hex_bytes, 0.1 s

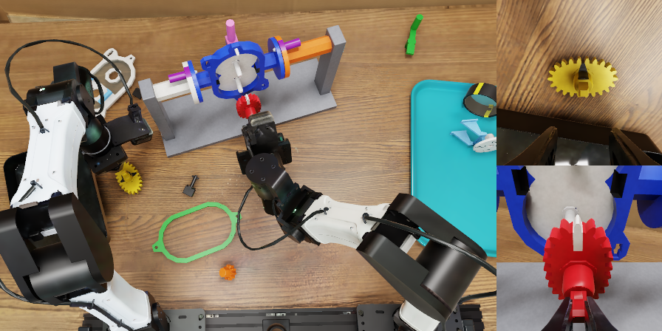R -7 768 354, -23 26 94, 97 -5 26, 10. L -295 789 287, 0 100 -1, 54 -1 -84, 35. Camera 908, -2 94 33, 100 2 0

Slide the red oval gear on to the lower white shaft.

80E7FB80680080A806FFF8008008008008008009F4
